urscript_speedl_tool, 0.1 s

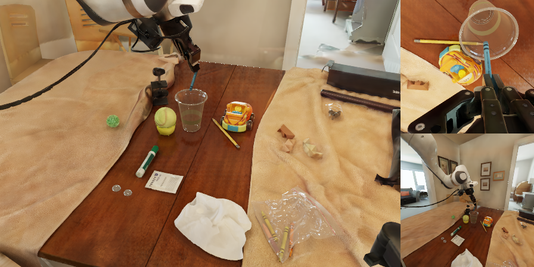R -17 389 864, 32 93 20, -49 -2 87, 7. Camera 595, 0 58 82, 100 0 0

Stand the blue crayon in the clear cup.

speedl(in_tool([0.000, 0.026, 0.012, -0.01, -0.14, -0.08]), a=5)
rq_move(255)
